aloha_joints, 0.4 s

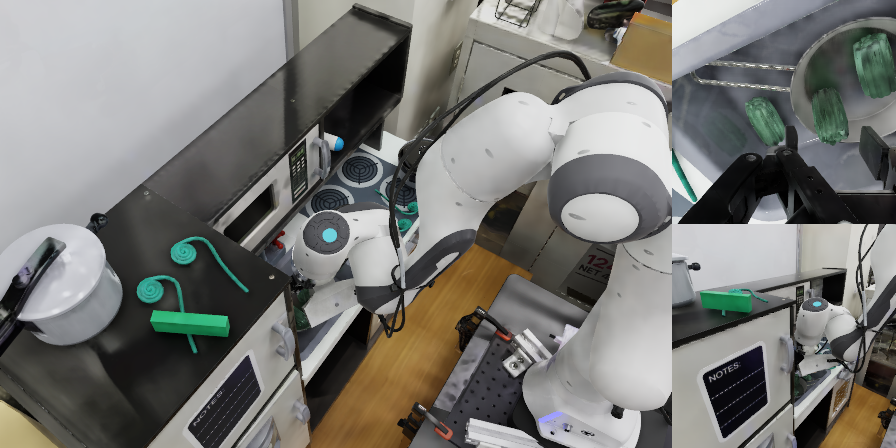R joints 1 17 8 -135 -42 160 75, 551 81 5, 25 -16 -95, 50 87 -1, 50. Camera 215 506 964, 31 -50 -81, -85 -53 0
[0.009, 0.292, 0.135, -2.360, -0.732, 2.801, 1.310, 0.57]

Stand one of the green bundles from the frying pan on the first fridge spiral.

[0.032, 0.371, 0.101, -2.311, -0.780, 2.837, 1.355, 0.56]
